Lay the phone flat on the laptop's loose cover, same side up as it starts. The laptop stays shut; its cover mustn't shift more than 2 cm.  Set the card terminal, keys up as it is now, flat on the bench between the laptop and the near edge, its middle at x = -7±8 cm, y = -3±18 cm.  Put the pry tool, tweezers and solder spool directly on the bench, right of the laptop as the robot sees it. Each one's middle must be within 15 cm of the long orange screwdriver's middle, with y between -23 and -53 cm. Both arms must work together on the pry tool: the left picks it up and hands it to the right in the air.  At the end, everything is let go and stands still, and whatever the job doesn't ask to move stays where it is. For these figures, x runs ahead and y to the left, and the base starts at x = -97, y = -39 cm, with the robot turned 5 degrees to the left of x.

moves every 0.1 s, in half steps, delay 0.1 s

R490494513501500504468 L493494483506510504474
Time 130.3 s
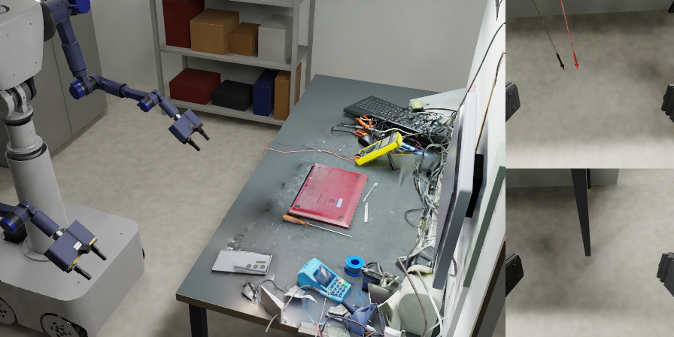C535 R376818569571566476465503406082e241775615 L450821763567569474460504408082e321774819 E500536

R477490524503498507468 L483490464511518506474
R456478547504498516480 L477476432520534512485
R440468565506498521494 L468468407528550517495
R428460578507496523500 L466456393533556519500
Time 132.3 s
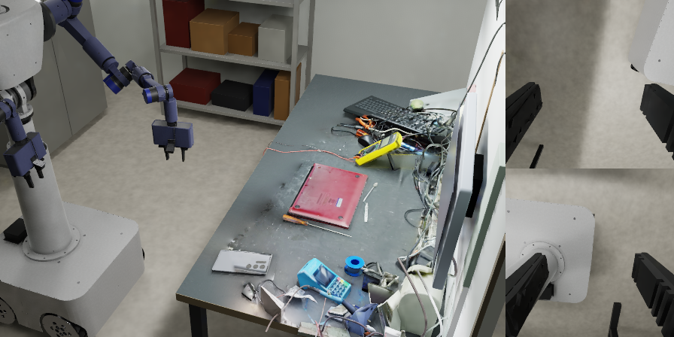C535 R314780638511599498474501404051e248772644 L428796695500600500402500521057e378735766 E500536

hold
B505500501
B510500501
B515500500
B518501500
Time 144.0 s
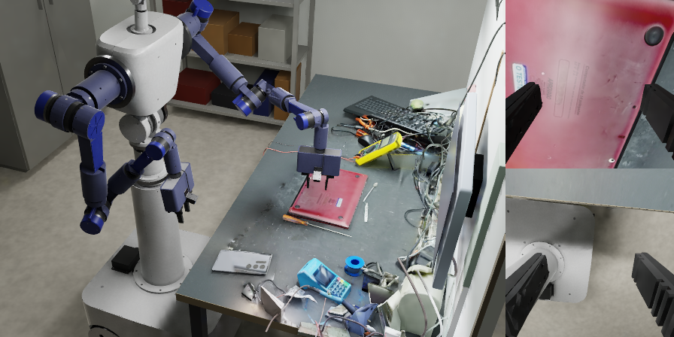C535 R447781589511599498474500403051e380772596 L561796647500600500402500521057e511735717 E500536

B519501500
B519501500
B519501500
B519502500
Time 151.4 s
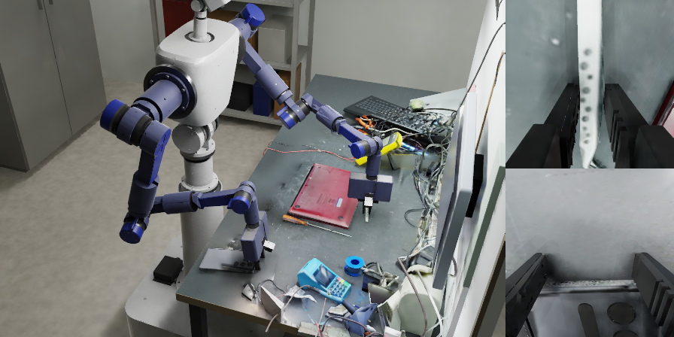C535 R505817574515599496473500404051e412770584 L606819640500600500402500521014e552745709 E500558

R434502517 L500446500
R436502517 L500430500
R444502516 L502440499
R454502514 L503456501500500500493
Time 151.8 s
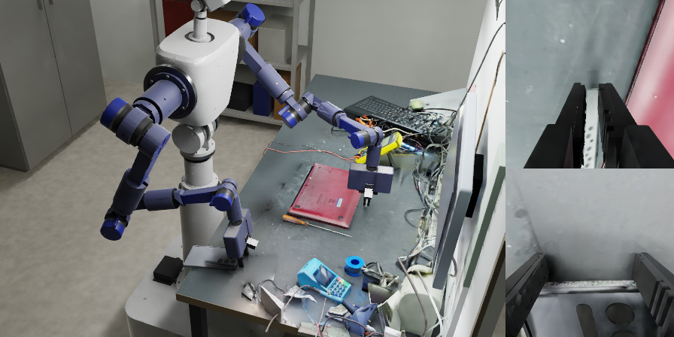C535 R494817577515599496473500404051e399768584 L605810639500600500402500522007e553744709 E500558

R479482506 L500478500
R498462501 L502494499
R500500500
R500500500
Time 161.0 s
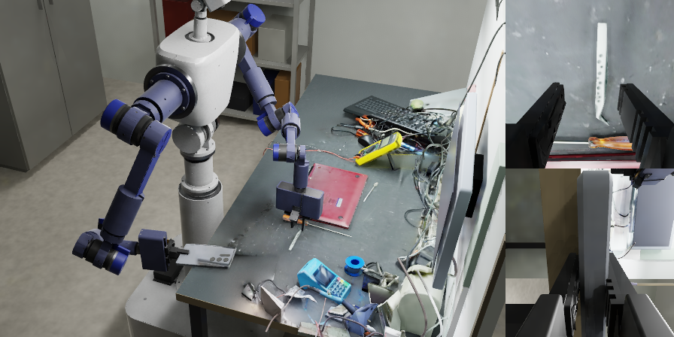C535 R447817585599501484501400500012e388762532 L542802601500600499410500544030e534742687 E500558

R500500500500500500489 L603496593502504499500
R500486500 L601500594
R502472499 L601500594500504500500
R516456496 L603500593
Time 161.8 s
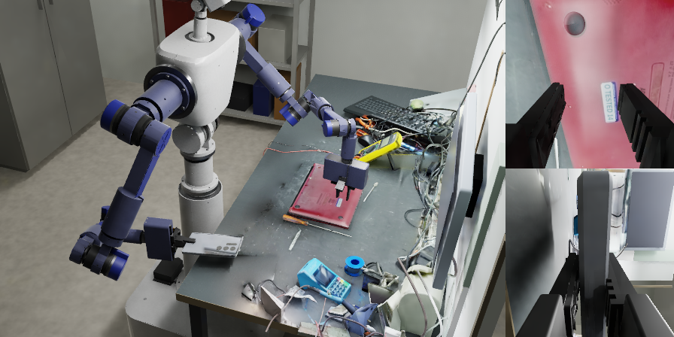C535 R455801584599501483501400501012e389758522 L585801640500600500413499550030e556746720 E500558

R528454494 L601496594
R514478497 L595498585500502500500
R504494499 L589498579500502500500
L564498559
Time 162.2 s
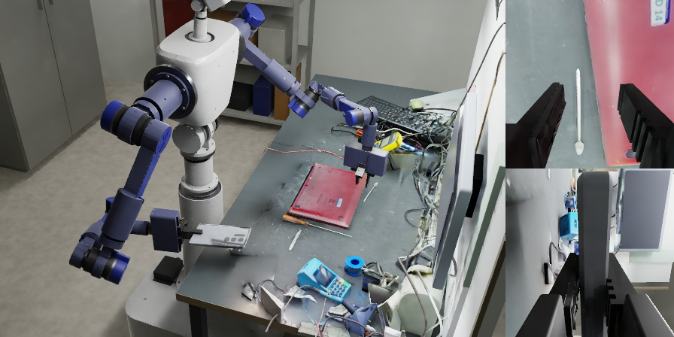C535 R460793582599501483501400500012e390756517 L605800658499600500415500553030e563743733 E500558

L544498541502502499500
L520498518
L506498504
hold
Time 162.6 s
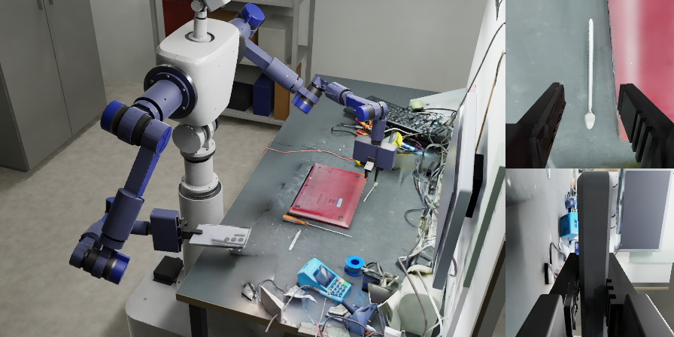C535 R460793582599501483501400500012e391756517 L613800665500600501416499554030e565741737 E500558

hold
R515496511501496502490
R531492524499494503490
R560484543498488505490
R583480560499482509490
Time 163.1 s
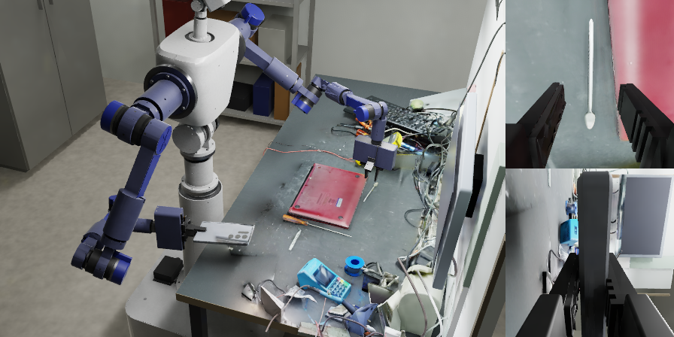C535 R465792586599503487503400501012e393757516 L613800665500600501416499554030e565741737 E500558

R600478568499478509490
R606478574499476509490
R609482576500476511490
R612488577498476511490
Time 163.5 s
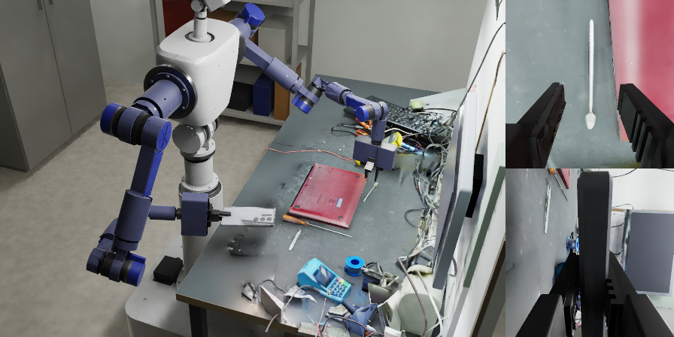C535 R485788601599510504510401504012e403760515 L613800665500600501416499554030e566741737 E500558

R612492577498476511490
R612494577498474511490e567516517
R612496577498474511490e574514520
R612498577500476511490
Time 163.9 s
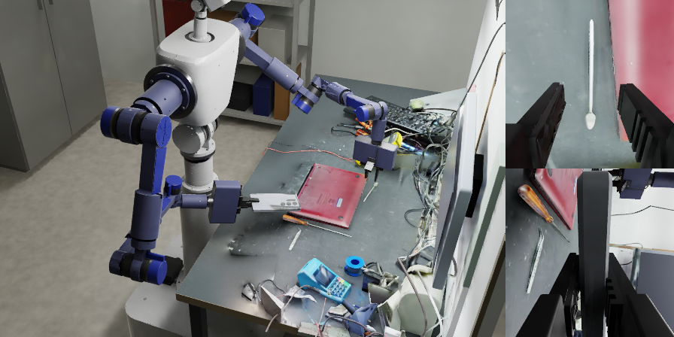C535 R505787616596519520517402509012e416763517 L613800665500600501416499554030e566741737 E500558

R612496579500476511490
R612496579498474511490
R613494580498474511490
R612494579500474511490
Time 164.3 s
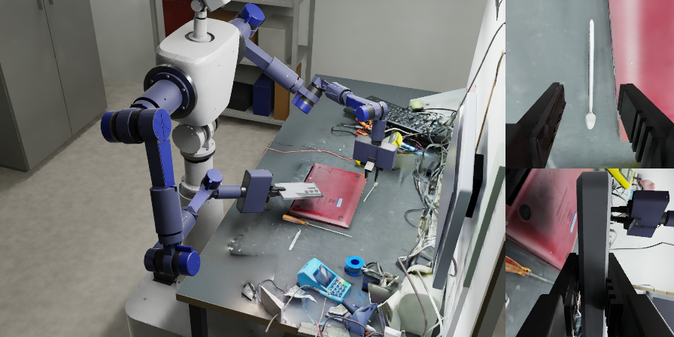C535 R531788635587529540525404516012e442763523 L613800665500600501416499554030e566741737 E500558

R610496579500474511490e639456527
R610496579498474511490e642442533
R597508567499480509490
R581522559498488507490
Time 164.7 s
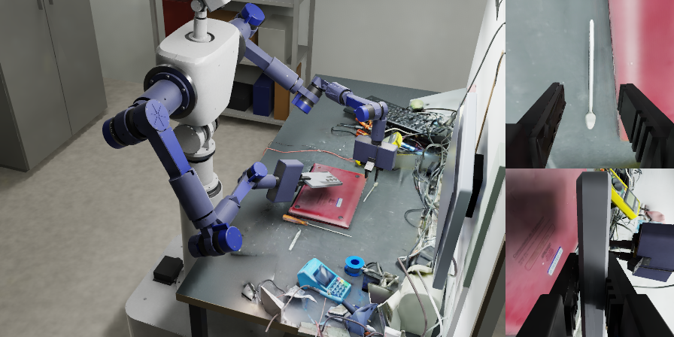C535 R555788651576536554528407522012e470754529 L613800665500600501416499554030e566741737 E500558

R551530542499494503490
R532534526
R513532512
R503528503
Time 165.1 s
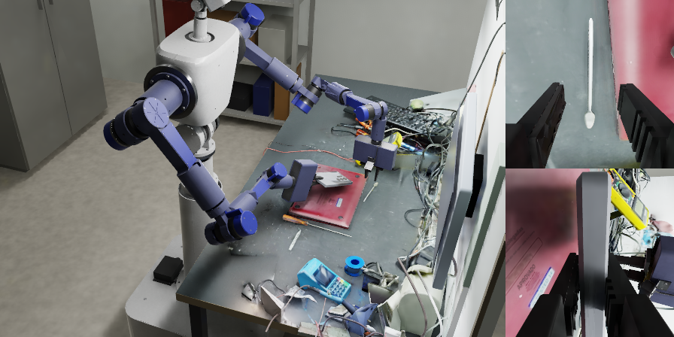C535 R564794658573538557529407525012e479751536 L613800666500600501415499553030e565741737 E500558

R501512502500500500540
R500502500500500500540
R500500500503500501540
R500500500501500502540
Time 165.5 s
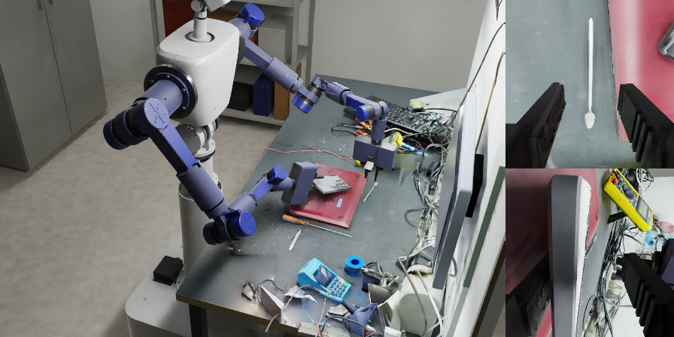C535 R564797659572538558529407524046e478752538 L613800666500600501415499553030e565741737 E500558

R500500500500500500527
R500500500500500500511e493506503
hold
hold
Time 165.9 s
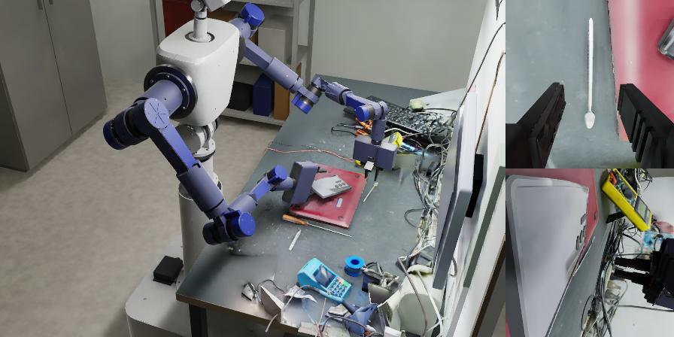C535 R565797659573538558529407524081e478752538 L613800666500600501415499553030e565741737 E500558

hold
hold
hold
hold
R501506502494500507500
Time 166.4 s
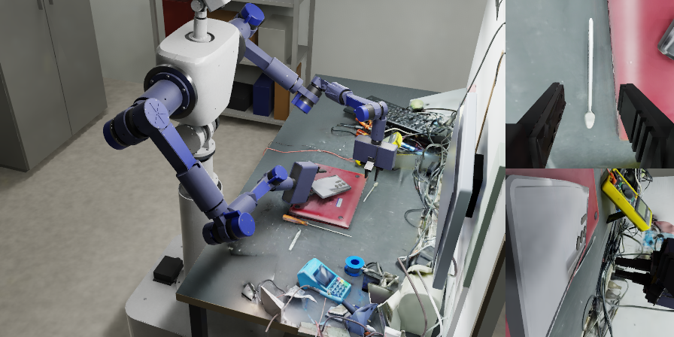C535 R565797659573538558529407524082e479751538 L613800666500600501415499553030e565741737 E500558

R503512501489500515500
R505516502480500525500
R503522503473500534500
R499518503473498534500
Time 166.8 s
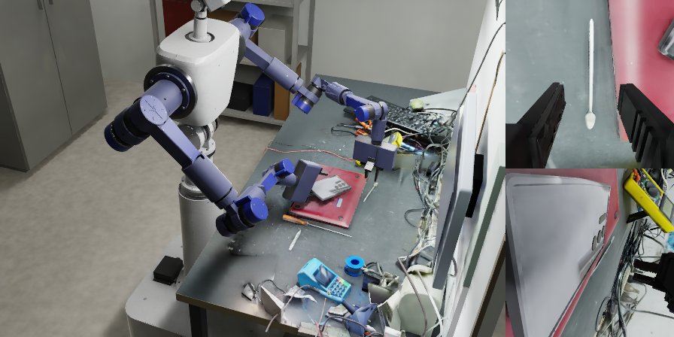C535 R565801659566555552543416534082e489743540 L613800665500600501416499554030e565741737 E500558

R495516498474500532500
R487508490482500524500
R480502486487500516500
R487502490494500507500
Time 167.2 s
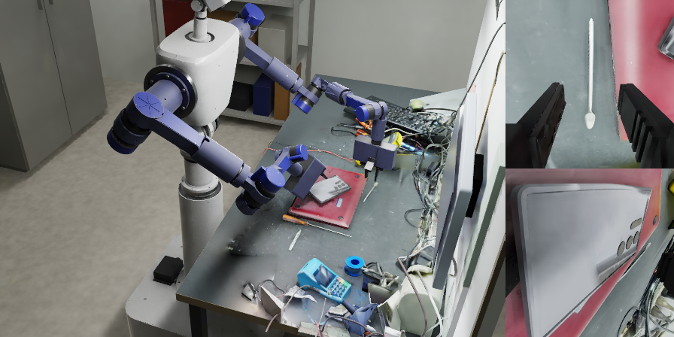C535 R563804658552575542558433546082e501729546 L613800665500600501416499553030e565741737 E500558

hold
hold
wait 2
R491484493497500503500
R483468485496500506500
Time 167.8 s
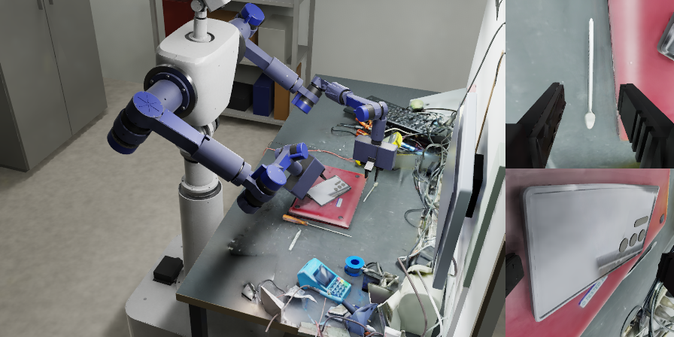C535 R562803657550577540560436548082e502727545 L613800665500600501416499553030e565741737 E500558

R473446463492502512500
R464428445489506517500
R477442436499532524500
R490466429507556529500
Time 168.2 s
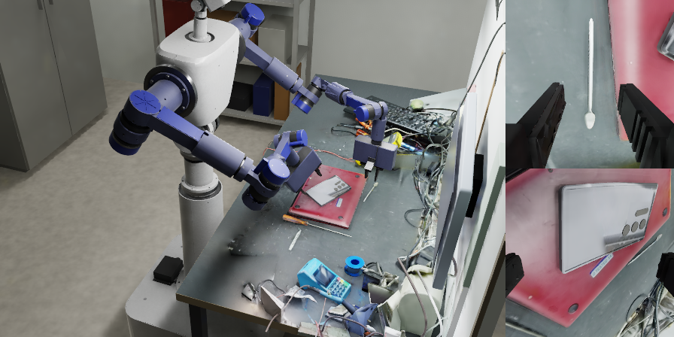C535 R555791649544583534569445547082e504721539 L613800665500600501416499553030e565741737 E500558

R494480423510562531500
R498486417510564531500e480522471
R497490415510564532500e478524472
R498490417510564532500
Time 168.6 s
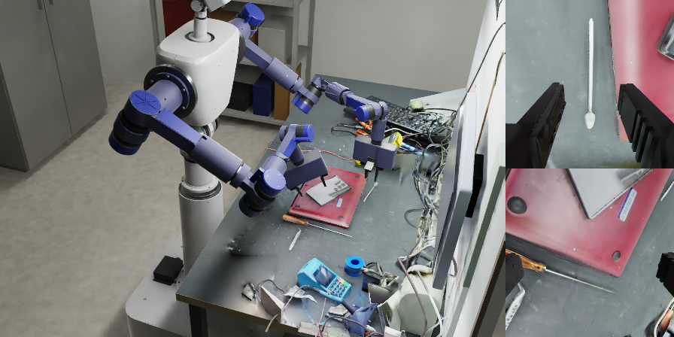C535 R555787631536591521593462504082e502722533 L613800665500600501416499553030e565741737 E500558

R500490416510564532500
R498492417510564532500
R497496415508564531500
R497498415508564531500
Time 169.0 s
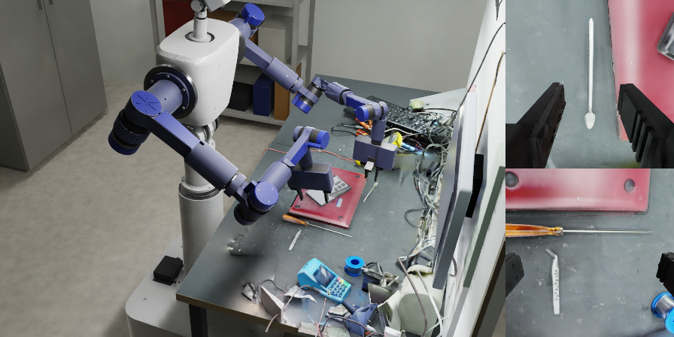C535 R554785614521597514589487457082e498725527 L613800665500600501416499553030e565741737 E500558

R497500415505566518500e471524469
R499500415497568503500e466528468
R497504415492570497500
R501506414492570495500
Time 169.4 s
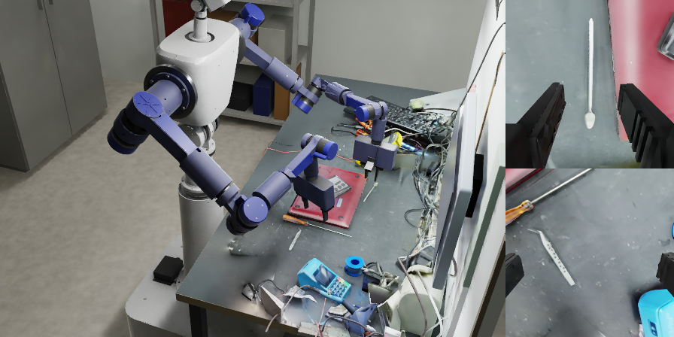C535 R553785595517598507556496417082e493729521 L613800665500600501415499553030e565741737 E500558

R499510415491568493500
R499510415489570494500
R497512415490570495500
R499512415492570495500
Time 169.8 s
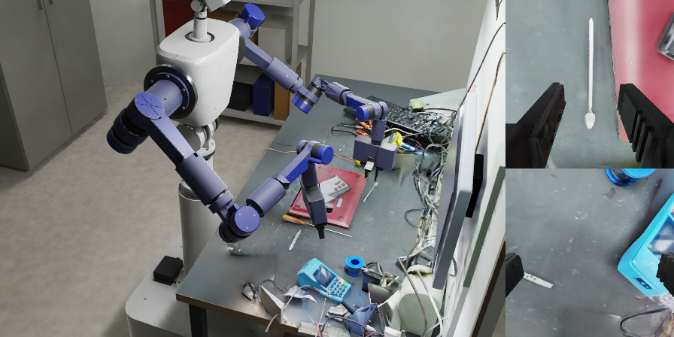C535 R553787577520597489505488401082e488732517 L613800665500600501415499553030e565741737 E500558

R497512415489570494500e478530504
R497512415489570494500e480530510
R499532432494550496500
R504548449497530497500
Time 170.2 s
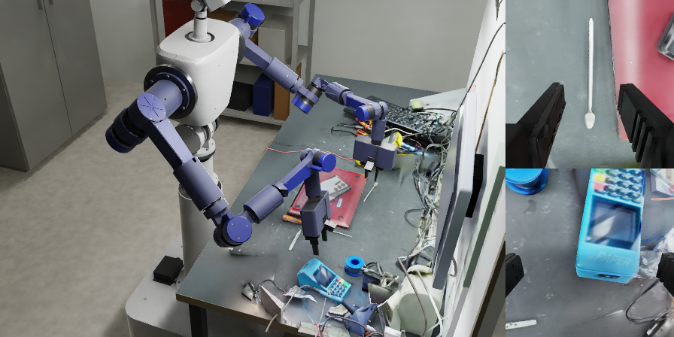C535 R553790560515595474456483412082e484737517 L613800666500600501415499553030e565741737 E500558

R504550466498516501500
R504546481
R502526493
R499508498
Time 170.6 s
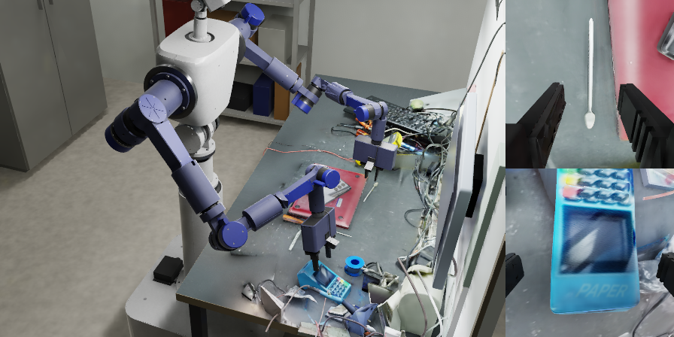C535 R554799554512595471447482417082e481739517 L613800666500600501415499553030e565741737 E500558

hold
hold
R500510496
R499522492
R501528491
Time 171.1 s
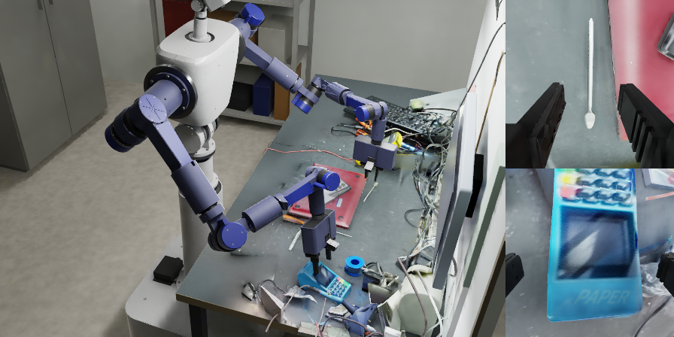C535 R554801553512595471447482417082e481740517 L613800666500600501415499553030e565741737 E500558

R503532490
R499528486
R493522483
R496524484
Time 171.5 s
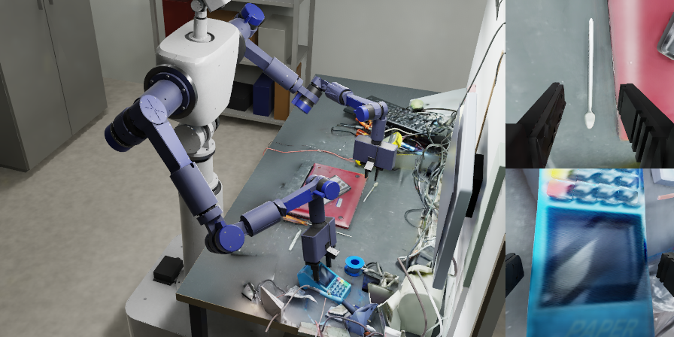C535 R554807550512595471447482417082e479741516 L613800666500600501415499553030e565741737 E500558

R502528489
R503526492
R502524495
R501514497
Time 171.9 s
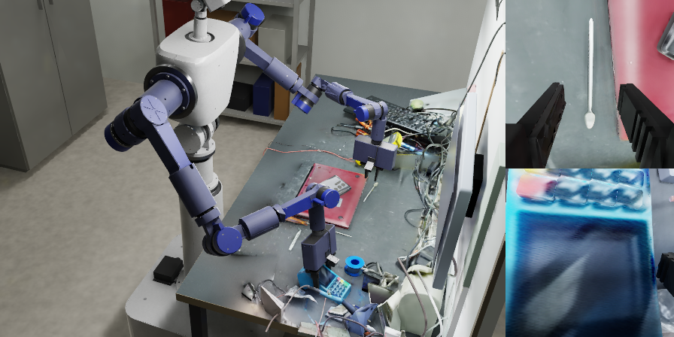C535 R554812548512595471446482417082e477742516 L613800666500600501415499553030e565741737 E500558

hold
R498500501500500500460
R498500501500500500460
R500500500500502500460
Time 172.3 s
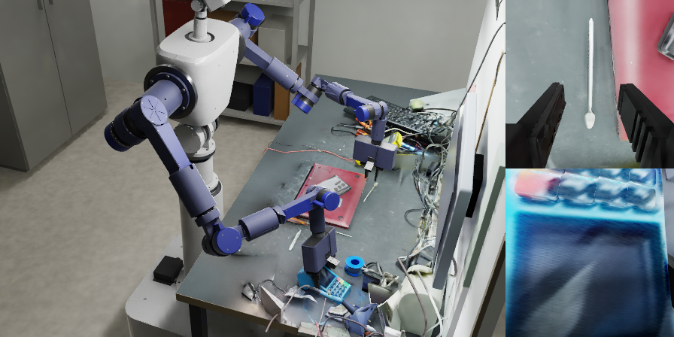C535 R555813548513595471447482417074e477743516 L613800666500600501415499553030e565741737 E500558

R500500500500502500460
R500500500500500500460
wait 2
R496486506
R494470511
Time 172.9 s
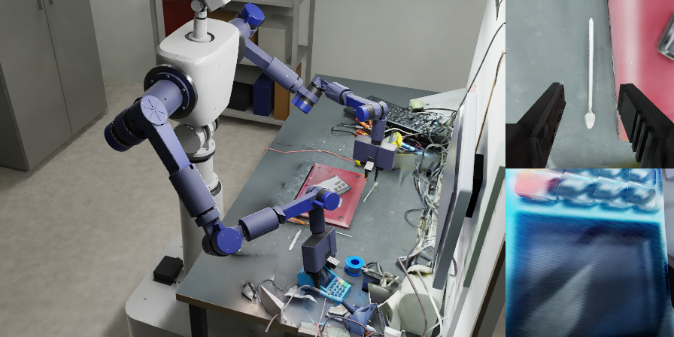C535 R554813548512595471447482418074e477742516 L613800666500600501415499553030e565741737 E500558

R490448519
R488430524
R492440523e507498506
R493458516e504504509
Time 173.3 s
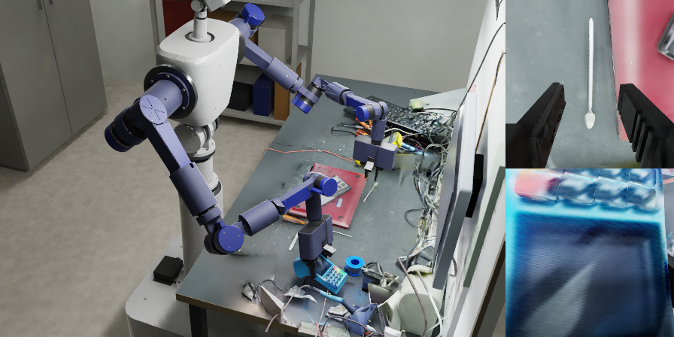C535 R551802551511595471446481418074e479741515 L613800665500600501415499553030e565741737 E500558

R497480508
R499496503
hold
hold
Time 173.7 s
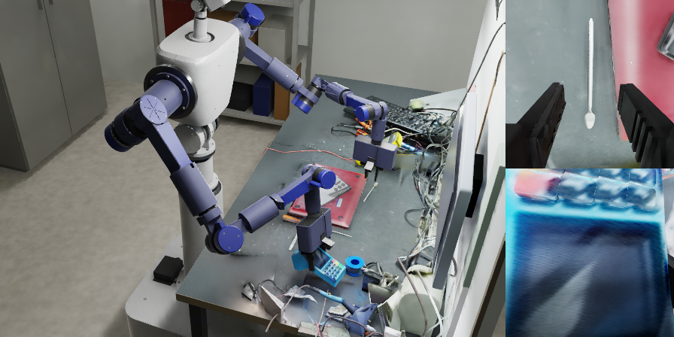C535 R550799553511595471446481418074e479741517 L613800665500600501415499553030e565741737 E500558

R496498519500490500490
R492498540500482500490
R482496576500464500490
R474496604500450500490
R469494624502444499490
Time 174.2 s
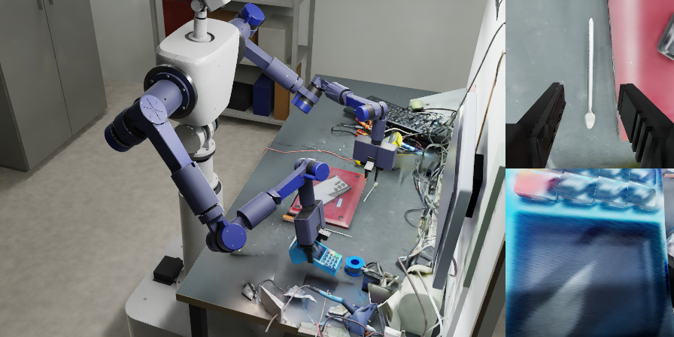C535 R548798564517595473464481409074e480742519 L613800665500600501415499553030e565741737 E500558

R468494633502440499490
R467494635500436500490e515514550
R467494635500436500490e515512556
R467496637502436499490
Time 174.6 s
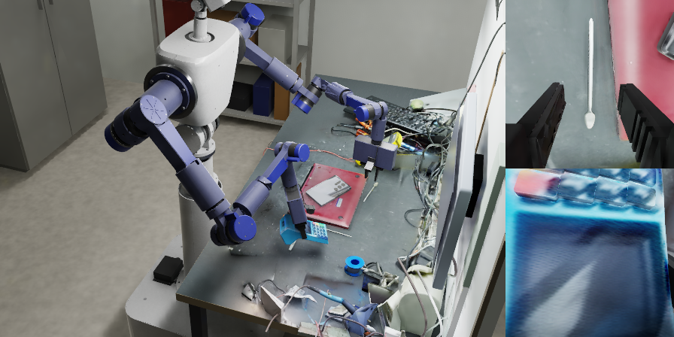C535 R542796588526595482503481402074e483743526 L613800665500600501415499553030e565741737 E500558

R467498635502434499490
R467498635500444500490
R465500636500452500490
R466502638502452499490e513508583
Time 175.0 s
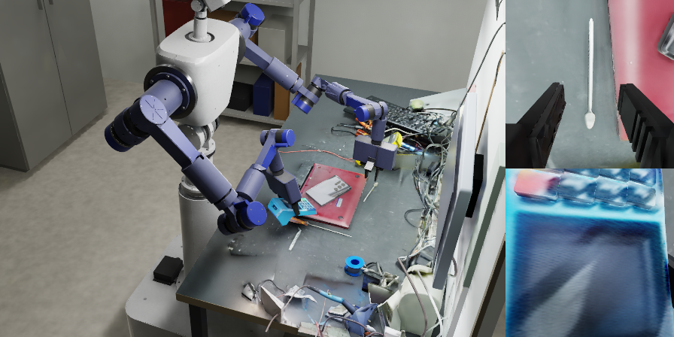C535 R535796617531595496546481413074e488744538 L613800665500600501416499553030e565741737 E500558

R465504636502452499490e507506585
R465506636500450500490
R463506637500448500490
R464508634502450499490
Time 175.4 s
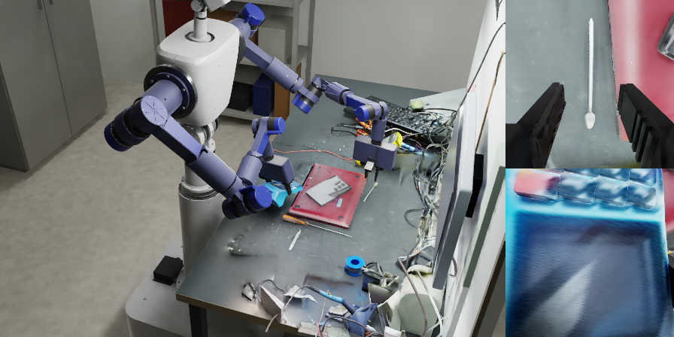C535 R527798649530595509578481440074e491743558 L613800665500600501416499553030e565741737 E500558

R465510632500448500490
R473532596500464500490
R483556562502482499490e472520545
R491556527500492500490e470526522
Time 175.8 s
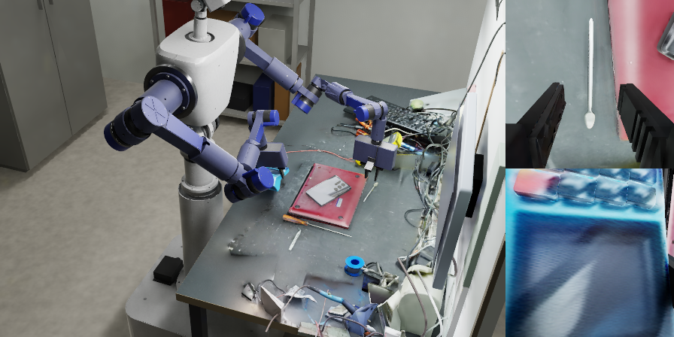C535 R521802672527595519592481466074e491742573 L613800666500600501415499553030e565741737 E500558

R495546508
R499534503
R500528500
R498514501
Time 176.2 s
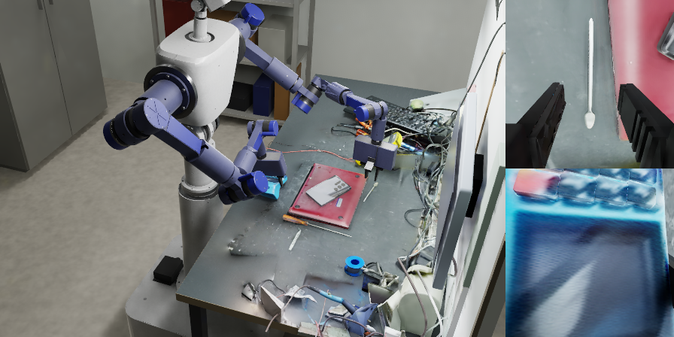C535 R521811674526595518593481468074e487745575 L613800666500600501415499553030e565741737 E500558

R498504501
hold
hold
R500500500500500500514
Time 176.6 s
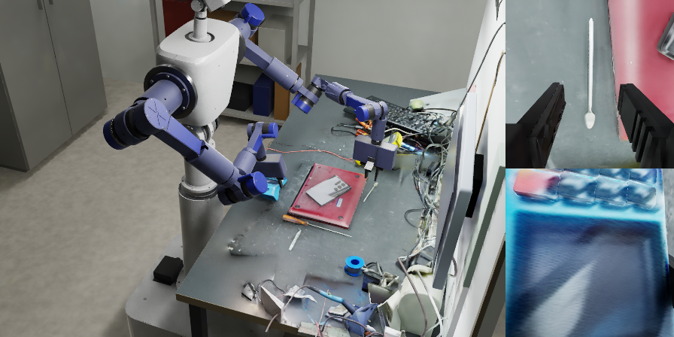C535 R520813674526595518593481468074e487746575 L613800666500600501415499553030e565741737 E500558

R500500500500500500510
R500500500500500500507
hold
hold
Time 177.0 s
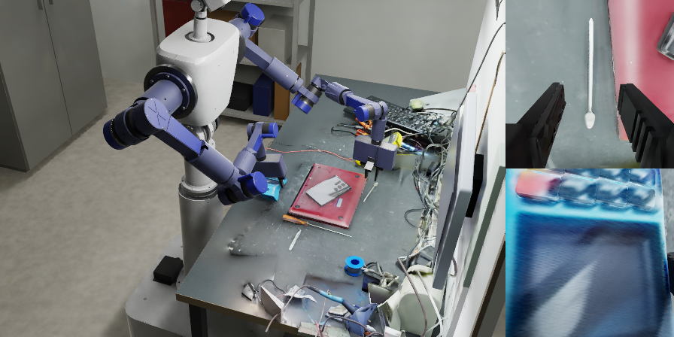C535 R520813674526595519593481468083e487746575 L613800666500600501415499553030e565741737 E500558

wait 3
R494480496
R489460494
R492440479500504500500
R495426465500510500500
R528436429500524500500
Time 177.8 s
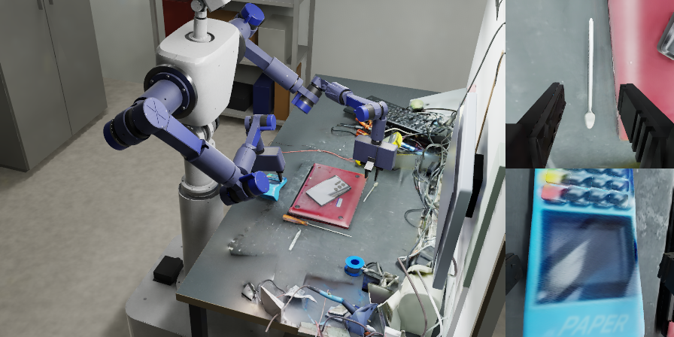C535 R519803671527595518592481466083e489744572 L613800666500600501415499553030e565741737 E500558

R558450400500536500500
R570468383501542502500e497510432
R572476382503544501500e489514433
R571494380504546505500
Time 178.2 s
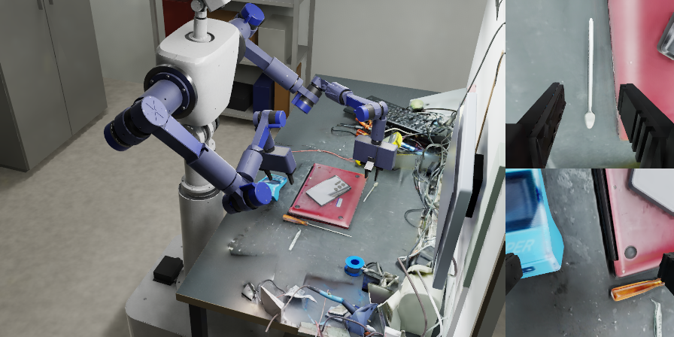C535 R530793651530595512580482443083e490744560 L613800666500600501415499553030e565741737 E500558

R571502380505546507500
R571508378505546507500
R571510378507544506500
R571510378507544506500
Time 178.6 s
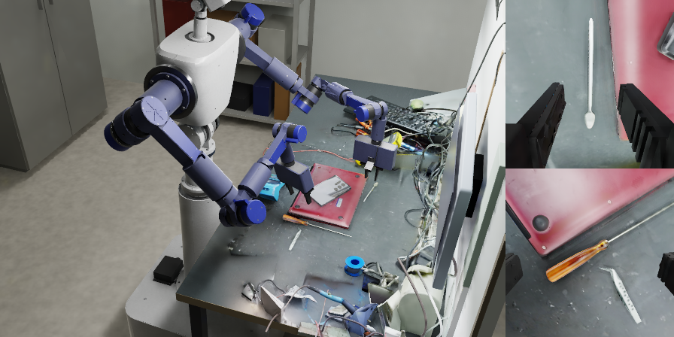C535 R545793625529596506557488419083e488745547 L613800666500600501415499553030e565741737 E500558

R571510380505544507500e485506461
R571510380505544507500e487506471
R570512381507546508500
R570510381507546508500 L508514516500498500491
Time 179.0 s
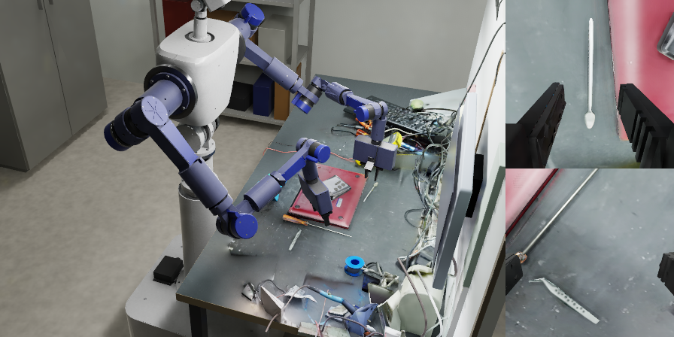C535 R561795600525597501528494404083e486746538 L613800666500600501415499553030e565741737 E500558

R570510381507544506500 L519526531500498500491
R566508388504542505500 L524546540500498500495
R562508394504540505500 L526562544
R546504424504528505500 L515562527
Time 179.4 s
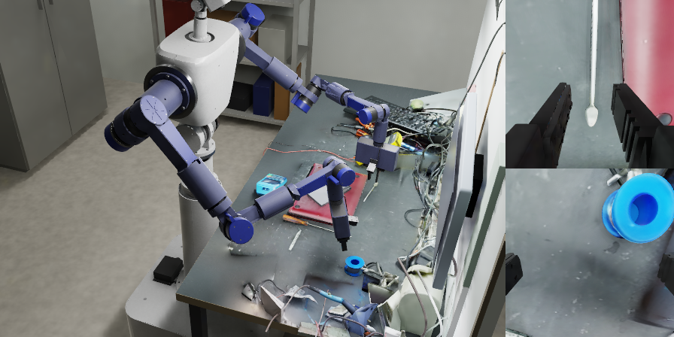C535 R575797576520598498496499400083e487743533 L617806671500600500415500553023e565742740 E500558

R530502450503518503500 L503556507
R515502477503508501500e502500506 L498530501
R504500494e498506507 L498508501
hold
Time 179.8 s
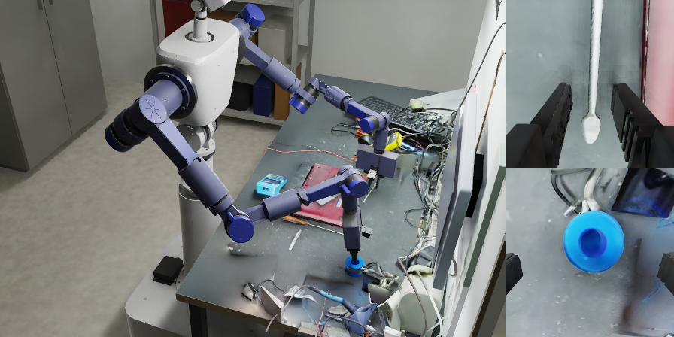C535 R581798566518598498484501401083e489740533 L618815674499600500414499552022e563744742 E500558

hold
hold
R501520497 L500512500500502500500
R504536499 L498522501
R503552497 L498522501
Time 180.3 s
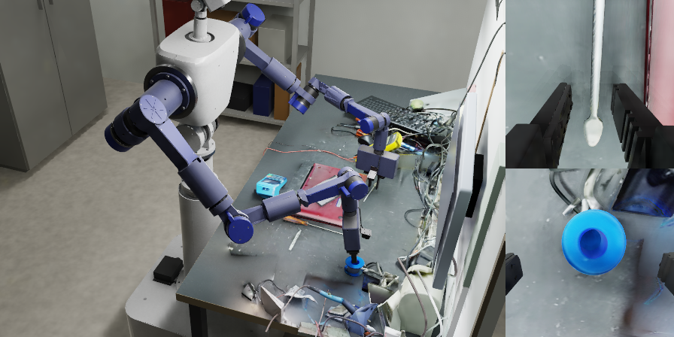C535 R581800566518598498484501401083e489741534 L619816674500600500415500552022e563744742 E500558

R505560496 L498518501
R506554498 L500510500
R506542500
R503522501500500500460
